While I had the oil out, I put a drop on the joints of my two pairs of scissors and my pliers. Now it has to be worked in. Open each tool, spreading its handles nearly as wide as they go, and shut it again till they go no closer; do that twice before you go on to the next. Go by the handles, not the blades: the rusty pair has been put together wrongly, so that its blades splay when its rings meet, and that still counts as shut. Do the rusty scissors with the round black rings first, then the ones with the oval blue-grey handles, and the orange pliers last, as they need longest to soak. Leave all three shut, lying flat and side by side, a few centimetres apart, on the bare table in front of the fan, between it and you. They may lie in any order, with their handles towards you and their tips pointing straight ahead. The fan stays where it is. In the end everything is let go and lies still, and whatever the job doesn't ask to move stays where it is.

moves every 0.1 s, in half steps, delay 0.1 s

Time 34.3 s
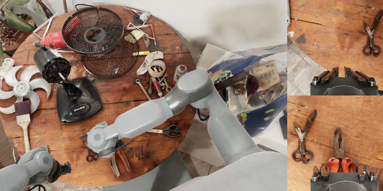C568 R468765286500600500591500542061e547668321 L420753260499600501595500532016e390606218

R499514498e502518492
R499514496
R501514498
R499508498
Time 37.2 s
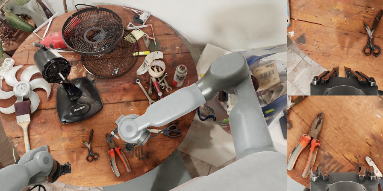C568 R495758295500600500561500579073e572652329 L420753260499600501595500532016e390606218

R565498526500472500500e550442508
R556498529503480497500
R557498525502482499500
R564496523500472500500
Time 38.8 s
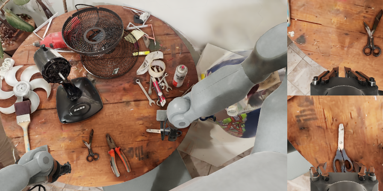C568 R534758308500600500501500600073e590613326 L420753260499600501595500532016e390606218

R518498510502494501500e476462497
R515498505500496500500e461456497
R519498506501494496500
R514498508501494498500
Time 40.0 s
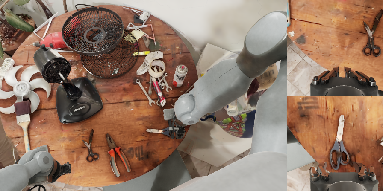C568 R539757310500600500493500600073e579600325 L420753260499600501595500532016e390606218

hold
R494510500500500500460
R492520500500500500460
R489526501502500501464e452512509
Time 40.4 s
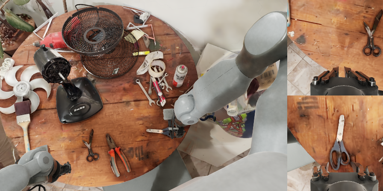C568 R538759310500600500493500600044e577601325 L420753260499600501595500532016e390606218

R490526499500500500482e446510507
R496526501501498496493
R496524501
R494518498
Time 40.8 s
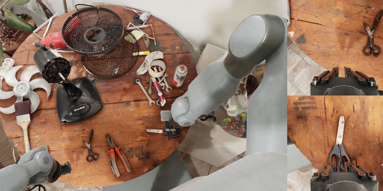C568 R537764310500600500493500600027e570604327 L420753260499600501595500532016e390606218

R496514499
R498514501e477504501
R499514502e475504501
R504512501
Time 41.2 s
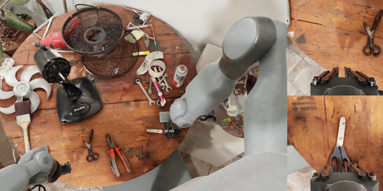C568 R536766310500600500493500600027e568606327 L420753260499600501595500532016e390606218

R502512501
R501510502
R499506502
hold
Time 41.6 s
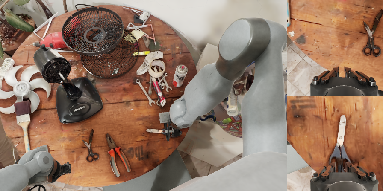C568 R536768310500600500493500600027e566607328 L421753260499600501595500532016e390606218

hold
hold
R500500500500482500540
R501500498500466500540
R497500495500460500540
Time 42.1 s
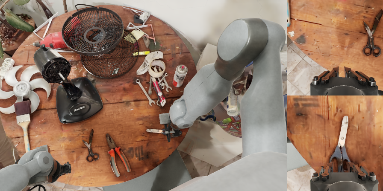C568 R536768310499600500481500598057e564607327 L421753260499600501595500532016e390606218

R492502491500460500534
R486504490501476498522
R486506492501494498511
R487506494e505512504
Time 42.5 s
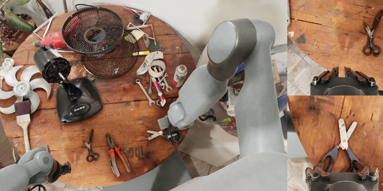C568 R534769308500600501464499593089e559606327 L421753260499600501595500532016e390606218

R490504497e511512505
R488502497
R486502498
R488502498
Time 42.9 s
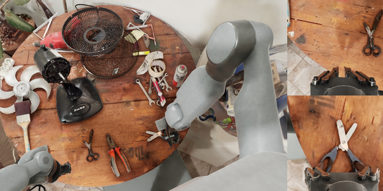C568 R532769308500600501465499594090e559608327 L421753260499600501595500532016e390606218

R490498499
R492494500
R494496500
R496498499
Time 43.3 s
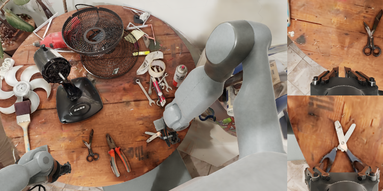C568 R530769308500600501465499593090e558608327 L421753260499600501595500532016e390606218

hold
hold
R502496499498508499460
R508494502498516499460
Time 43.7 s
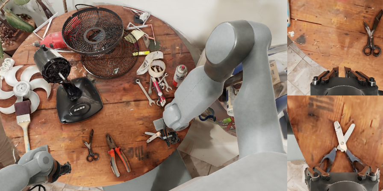C568 R530769308500600500466500594079e559608327 L421753260499600501595500532016e390606218

R515494506500524500460
R518498510502526501460
R512500503499516502460
R510500503499512502465
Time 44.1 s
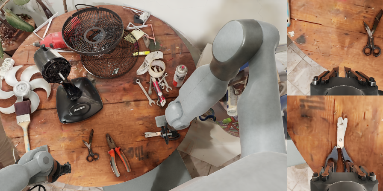C568 R533768309500600500480500598020e563608328 L421753260499600501595500532016e390606218

R512500503500514500481e502496499
R515502505500514500483e501496498
R515502505501510498483
R515502505501508498483
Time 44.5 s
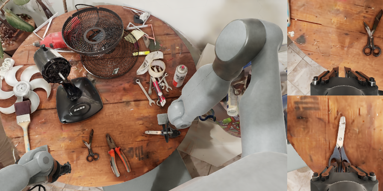C568 R534768309499600500489500599019e565608328 L421753260499600501595500532016e390606218

R515500505500508500490
R514500502500506500490
R510498501
R504498499
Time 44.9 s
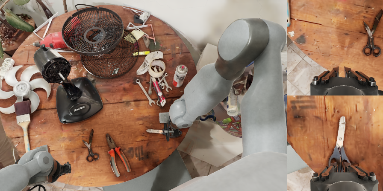C568 R536768310499600500492500600019e566607328 L421753260499600501595500532016e390606218

hold
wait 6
R501500498500484500540
R501502496500466500540
R495502494501460498540
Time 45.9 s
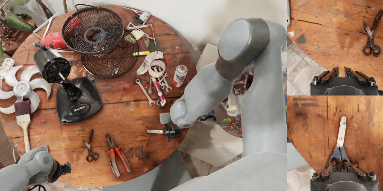C568 R536768310499600500481500598043e564607327 L421753260499600501595500532016e390606218

R490502493501460498540
R484504491500476500534
R483506493500492500522
R485508494498498499509
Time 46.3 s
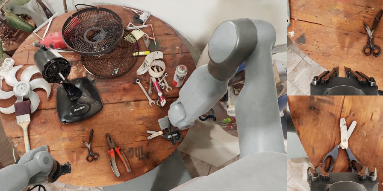C568 R534769308500600501465499594088e559606327 L421753260499600501595500532016e390606218

R486506498e505512504
R486504498e509512505
R485502495
R487502496
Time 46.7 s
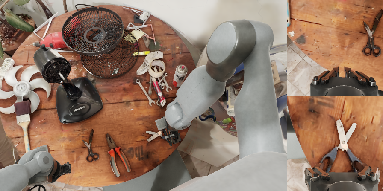C568 R532769308500600500464500593090e559608327 L421753260499600501595500532016e390606218

R488500498
R490496499
R492498500
R494498498
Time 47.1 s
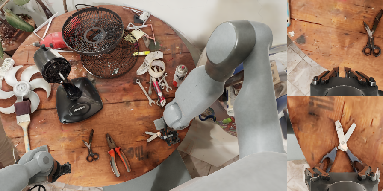C568 R531769308500600500464500593090e559608327 L421753260499600501595500532016e390606218

R496500499
R496500499
hold
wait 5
R504498501502508501460
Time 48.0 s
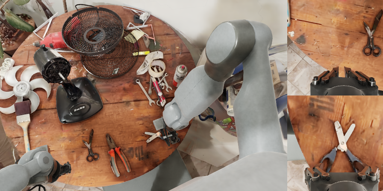C568 R530769308500600500464500593090e559608327 L421753260499600501595500532016e390606218

R508494502502518501460
R516496503500524500460
R519498506500526500460
R522500509500528500460
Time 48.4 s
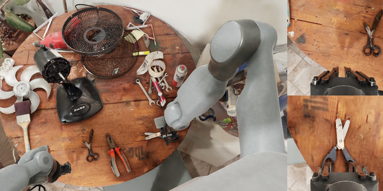C568 R532768309500600501478499598036e563608328 L421753260499600501595500532016e390606218

R524500505499526502466
R520500504500518500481e511496499
R516500501498512499484e499494498
R510500503501504498484
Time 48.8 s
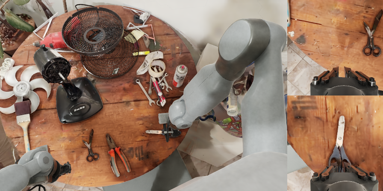C568 R535768310499600500492500600018e567608328 L421753260499600501595500532016e390606218

R508498502501502498484
R504498501
hold
R502490499
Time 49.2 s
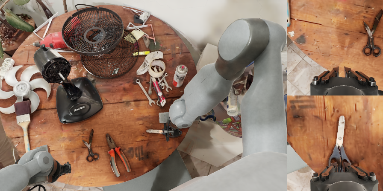C568 R536768310500600500493500600018e566607328 L421753260499600501595500532016e390606218

R502482499
R502474499
R502472499
R502482501
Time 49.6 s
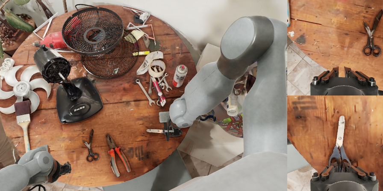C568 R536764310500600501492499600018e567604327 L421753260499600501595500532016e390606218

R502494501e495488496
Re492494498
hold
hold
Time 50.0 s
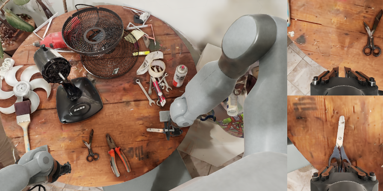C568 R536763310500600501493499600018e566602326 L421753260499600501595500532016e390606218

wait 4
R486500498499508502490
R474500496499518502490
R453500496502528501490
R443502496500534500490
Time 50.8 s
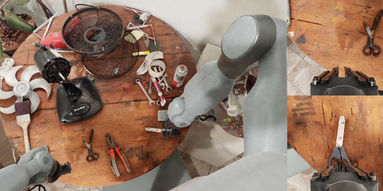C568 R532763309501600500506499600018e565604327 L421753260499600501595500532016e390606218

R436502491499534502490
R437502496502536501490e468518503
R435502493502536501490e466520502
R435502493502534501490
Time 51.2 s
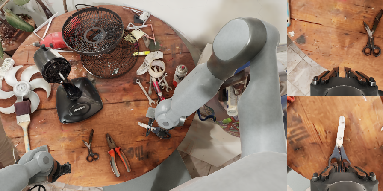C568 R520763308501600501533499594018e561608328 L421753260499600501595500532016e390606218

R438502492499536502490
R437502494499536502490
R437502494502536501490
R435502493502536501490e499554510
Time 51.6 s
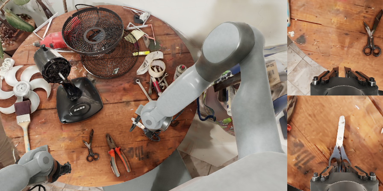C568 R509763306501600501558499581018e557614328 L421753260499600501595500532016e390606218

R436502489499534502490e512566514
R437504488497538503490
R438502490498540501490
R440502492500536500490e498566506
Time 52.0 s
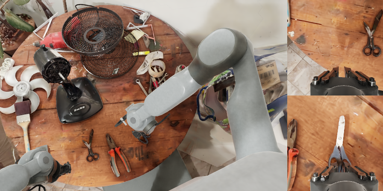C568 R497763304501600500578500562018e556623330 L421753260499600501595500532016e390606218

R460502494500520500490e517568507
R468504488497520503490
R470504497499522502490
R468502495500520500490e515564500
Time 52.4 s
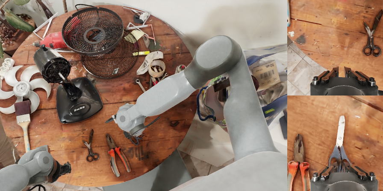C568 R489763304500600501587499549018e557634330 L421753260499600501595500532016e390606218

R479510494498514499490e515564498
R485516494498508501490
R494514500500506500490
R498512501e520546496
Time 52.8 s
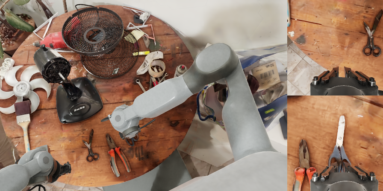C568 R486765303500600501590499543018e559643330 L421753260499600501595500532016e390606218

R498510499e527556493
R502516494
R502514499
R499512502e521542492
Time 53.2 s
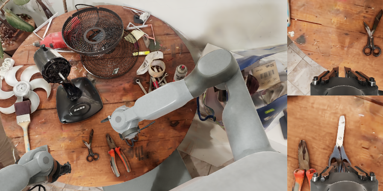C568 R486767303501600501590499543018e561651329 L421753260499600501595500532016e390606218

R499508502e526550491
R503508497
R502504501
R501500504
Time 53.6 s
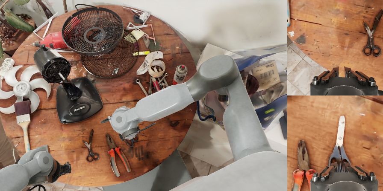C568 R486768302500600501590499543018e563656328 L421753260499600501595500532016e390606218

R501500504
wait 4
R500498500500500500514 L526502504
R500496500500500500509 L552504507500498500500
R502482501500500500507e518512497 L572504505
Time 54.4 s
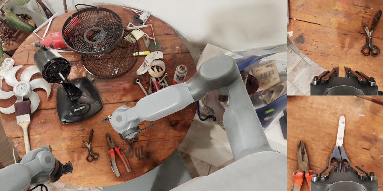C568 R486768303500600501591499543026e564656328 L425753261499600501594501533016e391607222

R504466501e526510497 L574506503500498500500
R503462497 L574506503500496500500
R524466505 L574506503
R541468516 L575506506501498498500e506534537
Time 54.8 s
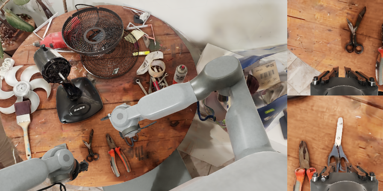C568 R488761303500600501590499543026e569656328 L439754263499600501593501536016e393610231

R553470524 L575506506501496498500e503542532
R557470525e571484498 L578506504
R561470526e577484494 L578504504498498499500
R563470525 L576504504e511550539
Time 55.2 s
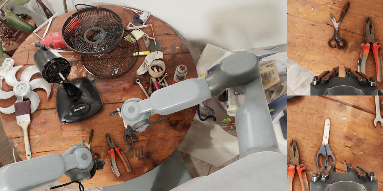C568 R499756308501600501590499543026e581652328 L454755264499600501592501539016e395618239

R562472525 L571506507501498498500e505560525
R553474524 L563506504
R542478519 L551504503501498498500
R533482514 L541502504e503546509
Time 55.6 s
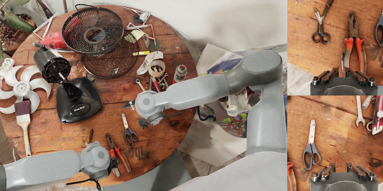C568 R509751313501600501590499543026e593648326 L467756265499600502592500540016e397626245

R524486509 L531502501498498499500e495552494
R521490508 L527502502
R517490505 L520502504
R513492504 L516502503e501530498
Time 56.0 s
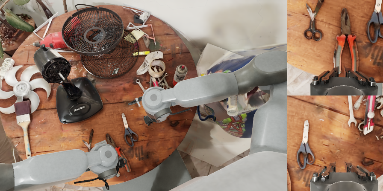C568 R514749315501600501590499543026e598646325 L472757266500600501591500541016e398633246

R510494503 L512502502e497534491
R510494503 L512502502500498500500
R508494502 L512500503
R508494502 L512500502
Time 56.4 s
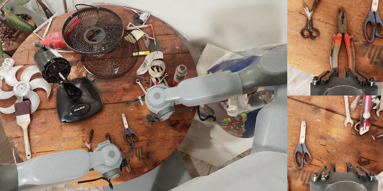C568 R516748316501600501590499543026e601645324 L475757266499600501591500541016e398637246

R508494500 L510502501e501520498
R504496499e506484500 L506502500e496520493
Re501486502
hold
